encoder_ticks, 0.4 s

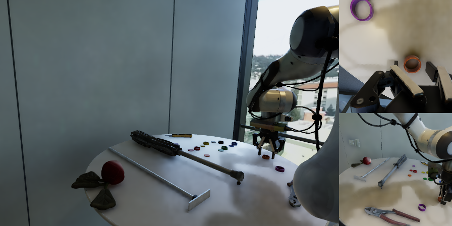R joints -44 8 -10 -120 0 129 32, 341 -455 16, -1 0 -100, 100 6 -1, 57. Camera 18 470 347, 74 -66 -16, -66 -75 4
1552,2143,1937,681,2052,3520,2416,57

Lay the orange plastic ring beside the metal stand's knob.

1551,2143,1938,675,2061,3526,2409,0
